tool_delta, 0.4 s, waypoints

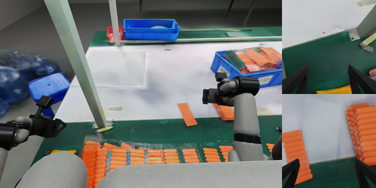R 344 509 459, 6 85 52, 99 1 -13, 84. L -354 499 323, 16 79 60, 96 0 -26, 57. Base. Camera 636, -1 71 71, 100 1 0

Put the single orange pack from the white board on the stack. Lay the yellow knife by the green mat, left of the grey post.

R490486507503503493499 L473500500474498537501 B500500500
